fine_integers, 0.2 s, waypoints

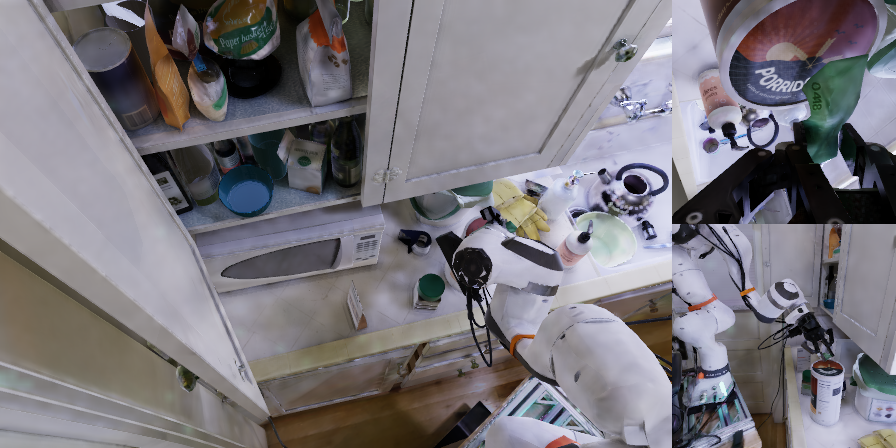R 366 -314 299, 13 -71 -69, 91 -19 37, 27. Camera 223 304 1314, 35 -29 -89, -64 -77 0
36566,-31427,29942,19490,13568,-4198,2712

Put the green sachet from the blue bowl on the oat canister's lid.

36346,-31648,29736,19569,13506,-4133,0
